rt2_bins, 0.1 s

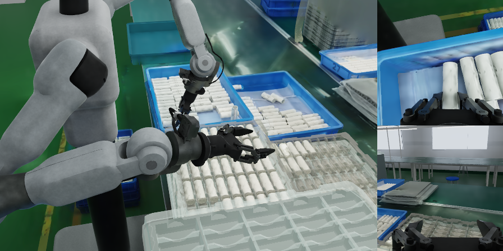R 418 -334 380, 94 25 -23, 26 -97 0, 89. L 301 210 88, -37 8 -92, 21 98 0, 25. Camera 85 -1005 926, 18 80 -57, 98 -21 0

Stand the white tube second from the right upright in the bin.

0 128 128 128 128 128 128 0 131 127 138 124 117 127 213
